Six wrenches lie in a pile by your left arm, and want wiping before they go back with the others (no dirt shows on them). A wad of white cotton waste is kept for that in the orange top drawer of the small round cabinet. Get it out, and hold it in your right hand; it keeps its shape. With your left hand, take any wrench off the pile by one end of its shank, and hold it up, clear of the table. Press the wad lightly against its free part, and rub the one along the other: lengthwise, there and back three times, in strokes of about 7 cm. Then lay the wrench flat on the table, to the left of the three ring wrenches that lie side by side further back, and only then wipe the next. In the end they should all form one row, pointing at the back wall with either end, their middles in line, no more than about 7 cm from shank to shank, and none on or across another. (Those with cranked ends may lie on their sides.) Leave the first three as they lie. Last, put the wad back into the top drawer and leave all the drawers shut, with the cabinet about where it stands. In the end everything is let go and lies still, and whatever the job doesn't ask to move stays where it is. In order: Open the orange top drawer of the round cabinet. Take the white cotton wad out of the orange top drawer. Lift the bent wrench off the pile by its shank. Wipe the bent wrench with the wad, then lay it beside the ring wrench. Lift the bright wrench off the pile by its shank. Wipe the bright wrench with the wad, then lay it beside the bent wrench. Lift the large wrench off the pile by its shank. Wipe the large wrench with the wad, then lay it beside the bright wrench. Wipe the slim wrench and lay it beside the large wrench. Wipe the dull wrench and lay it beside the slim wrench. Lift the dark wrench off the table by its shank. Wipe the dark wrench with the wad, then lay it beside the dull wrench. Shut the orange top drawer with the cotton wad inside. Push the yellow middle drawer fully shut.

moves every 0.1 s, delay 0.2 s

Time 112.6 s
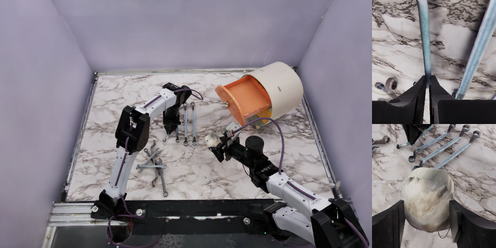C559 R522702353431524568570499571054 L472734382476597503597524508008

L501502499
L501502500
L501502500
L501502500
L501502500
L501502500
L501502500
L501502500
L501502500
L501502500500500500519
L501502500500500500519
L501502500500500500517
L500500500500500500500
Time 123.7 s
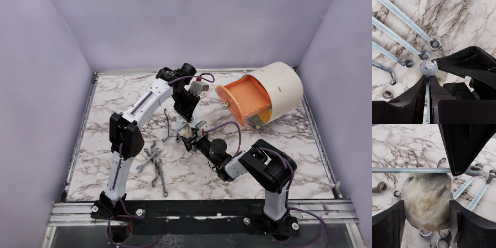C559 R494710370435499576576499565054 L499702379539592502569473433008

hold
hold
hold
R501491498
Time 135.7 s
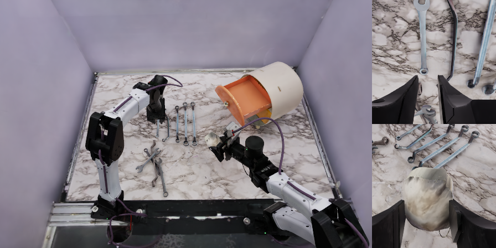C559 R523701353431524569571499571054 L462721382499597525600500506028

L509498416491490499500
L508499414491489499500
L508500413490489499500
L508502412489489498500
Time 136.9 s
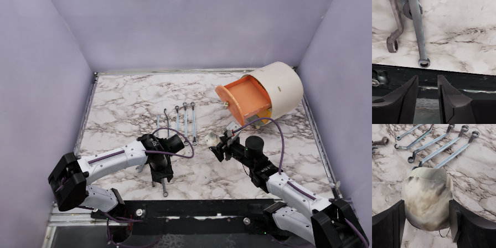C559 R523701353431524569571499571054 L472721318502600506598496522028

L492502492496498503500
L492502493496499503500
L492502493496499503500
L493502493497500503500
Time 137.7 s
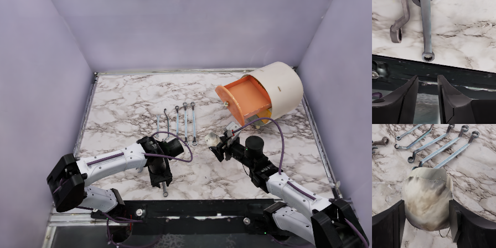C559 R523701353431524569571499571054 L471722315500600502597499525028

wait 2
L504506503501500499500
L507512505502500497500
L507521506502500497500
L509528507502500497500
L508529507502500497500
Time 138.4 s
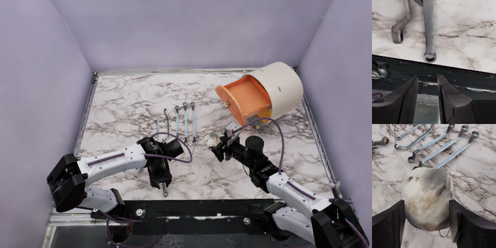C559 R523701353431524569571499571054 L470724315500600502597500525028

L507528507501500498500
L507523506
L507518506
L505515506501500499500
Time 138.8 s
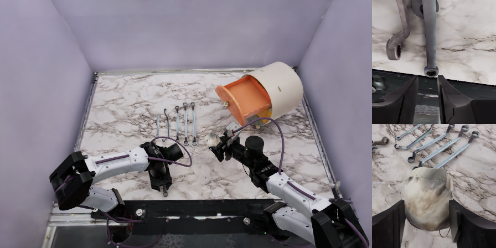C559 R523701353431524569571499571054 L470732314499600502597500525028

L503513504
L503510504
L502507504
L504505505
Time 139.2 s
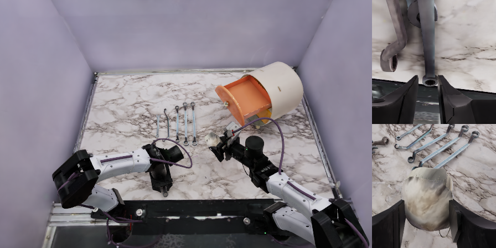C559 R523701353431524569571499571054 L470735314500600502597500525028

L504504505
L503504505
L503504504
L502503504
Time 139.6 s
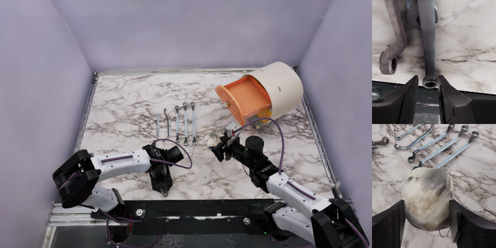C559 R523701353431524569571499571054 L470735315500600502597499525028

L501502503
L501500503
hold
hold
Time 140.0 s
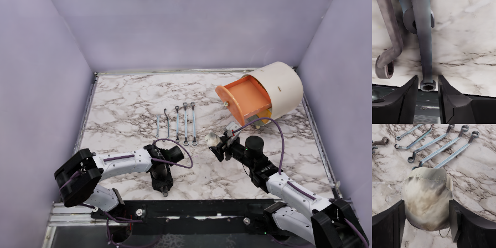C559 R523701353431524569571499571054 L471736315501600502597499525028

hold
hold
L499500500500500501472
L499500500500500501472
L500500500500500501481
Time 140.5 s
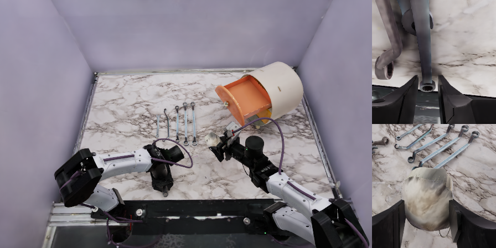C559 R523701353431524569571499571054 L471736315501600502597499525020

L500499500500500501490
L500499500500500501490
L500499500500500500490
L500492500
L500485500
L500464500
L501444502
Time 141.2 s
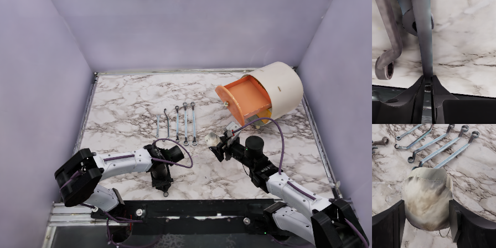C559 R523701353431524569571499571054 L470736315499600502597500525011

L503434511502507497490
L500435518502514495490
R494500504503500502500 L495451530500526495490
R488499508505501503500 L494466539499537495490
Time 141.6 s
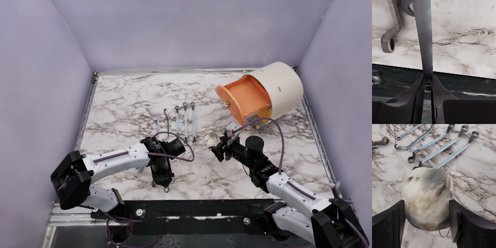C559 R523701353431524569571499571054 L473720319503600505598496522011

R472508516508502506500 L497475545498545493490
R461519522508503508500 L502480547497551490490
R450525528509505511500 L506479548496553488490
R447520533512508513500 L508477549496555486490
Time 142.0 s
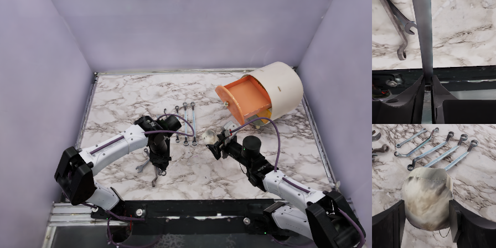C559 R516704356430519569570498571054 L472712334507600502599493492011

R450500535515509515500 L509478545495552486490
R452480538517509516500 L507479539494550486490
R466467533515508515500 L504482525494540489490
R477470525512506513500 L503484514495532490490
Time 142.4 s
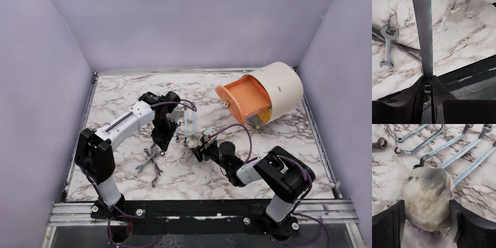C559 R500718363431515571572498569054 L474707352515599493585484450011

R489483514506505508500 L502487501496521492490
R495493507503503504500 L503489495496513493490
R497499503 L504490494497507494490
R497499502 L505492496498503495490
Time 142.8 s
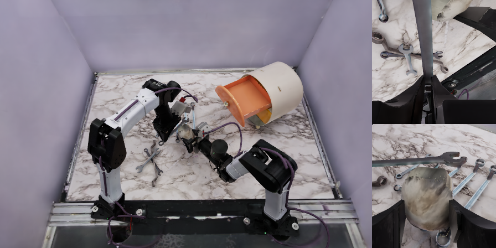C559 R495711369434501575575498566054 L473706357516598485570478432011

R497500502 L506492497499501495490
R497501501 L506492498499501495490
R497501501 L506493498499500495490
R498501501 L504494499500500496490
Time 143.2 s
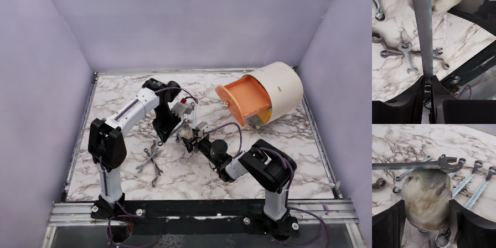C559 R495711369435500576576498565054 L474705356517597483568476430011

L502497499
L501498499
hold
hold
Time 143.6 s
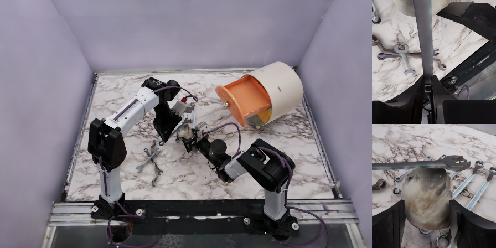C559 R494711369435500576576499565054 L475704356520596482567473430011

hold
hold
hold
hold
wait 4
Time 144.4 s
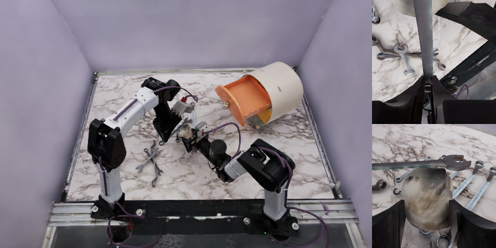C559 R494711369435500576576499565054 L475703356520596483567473430011

L500502500
L500502500
R502489500500501500500 L499502500
R505478501 L499502500
R506474501499502500500 L499502500
R505469502
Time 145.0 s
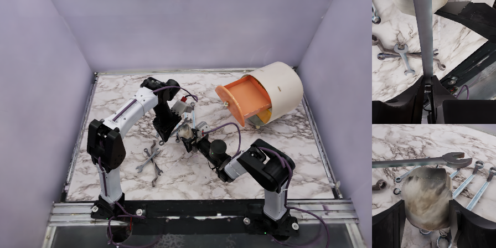C559 R494711369435501576576499565054 L475703356521596483567474430011

R499476498501500501500
R496488494500499500500
R476490476501492501500
R460491460501486501500
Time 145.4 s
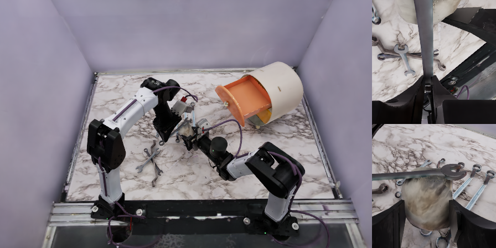C559 R494706369435501576576499565054 L475703356521596483567474430011

R453491453501483502500
R458491458501484502500
R485490486502494502500
R506489507502501502500
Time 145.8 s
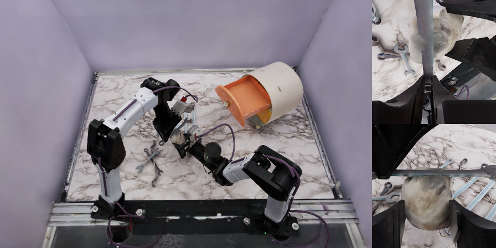C559 R483706357426502567567499574054 L475703356521596483567474430011

R529488531502509502500
R546487547502515502500
R552487551502518502500
R546486543502516502500
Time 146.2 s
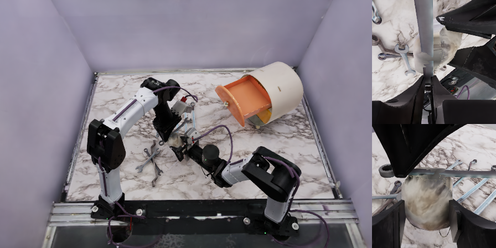C559 R486707361428502570570499572054 L475704356520597484567474430011

R517486514502506502500
R494486493502498502500
R470488471502490502500
R454489455502484502500
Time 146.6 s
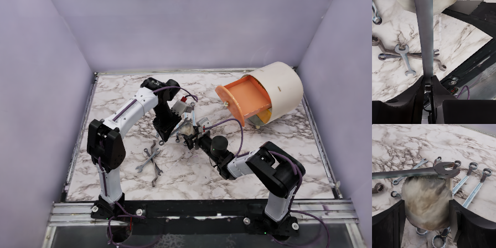C559 R496707370437502577577499563054 L475704356520597484567474430011

R451489451502482502500
R458490457502484502500
R486489486502494502500
R507489508502501502500
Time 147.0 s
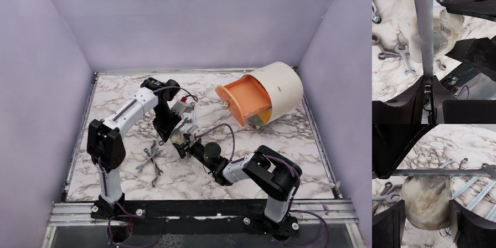C559 R482707357425502567567499575054 L475704356520597483567474430011

R530488531502510502500 L502501502
R548487548502516502500 L502500502
R552486551502518502500 L501501501
R546486544502516502500
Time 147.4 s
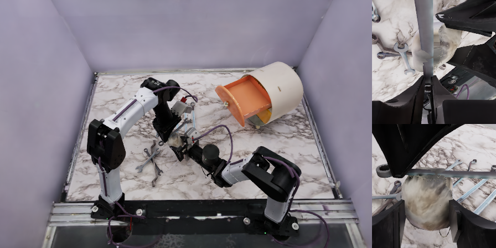C559 R486707361428502570570499572054 L474704356520597483567474430011

R518486515502506502500
R495486493502498502500
R470487470502490502500
R454488454502484502500
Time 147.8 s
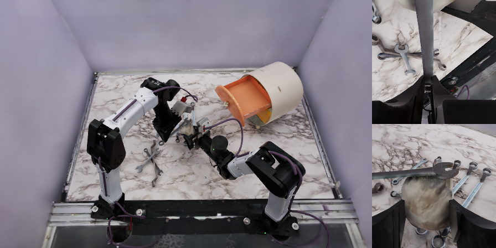C559 R496707370437502577577499563054 L475704356520597483567474430011

R451489451502482502500
R458489457502484502500
R486489486502494502500
R507489508502502502500
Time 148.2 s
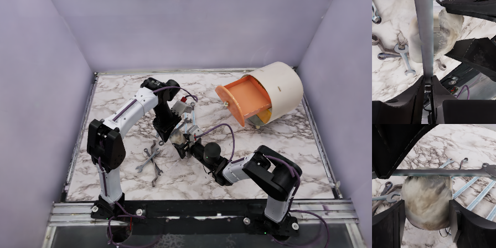C559 R482707357425502566566499575054 L475704356520597483567474430011

R531488532502510502500
R548486548502516502500
R553486551502518502500
R546485543503516502500
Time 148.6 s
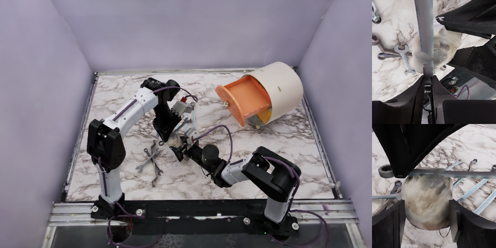C559 R486707361428503570570499572054 L475704356520597484567474430011

R523499520503508502500
R508513506503503502500
R502512501503501502500
R503511500
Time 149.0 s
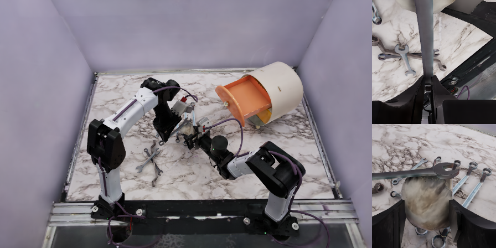C559 R496707371437501578578499563054 L475704356520597484567474430011

R504501498
R504494498
R505497498
R505500498
